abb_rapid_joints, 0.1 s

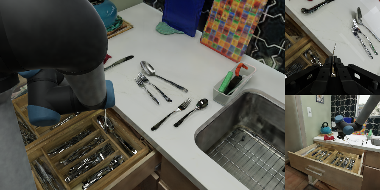R joints -191 -66 125 -174 -121 4, 549 -99 80, 26 -57 -78, -44 -79 43, 4. Camera -130 -3 716, 66 -27 -70, -38 -92 0
MoveAbsJ [-191.1,-66.1,124.6,-173.6,-120.7,4.3], vmax, fine, tool0;
g_MoveTo 3.9;

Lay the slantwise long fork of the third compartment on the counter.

MoveAbsJ [-191.0,-60.2,124.2,-186.9,-127.1,-13.0], vmax, fine, tool0;
g_MoveTo 0.4;
